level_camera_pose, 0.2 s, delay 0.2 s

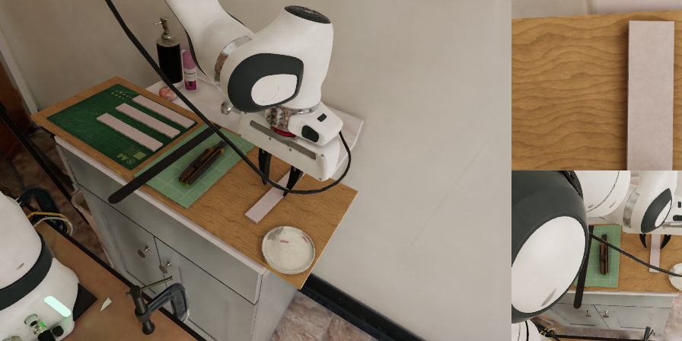R 80 493 468, -1 100 0, 80 1 -60, 46. Camera 533, 5 70 72, 100 -7 0
R520623367499600500580501440046

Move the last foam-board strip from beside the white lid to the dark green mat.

R522626368499600500580501440046
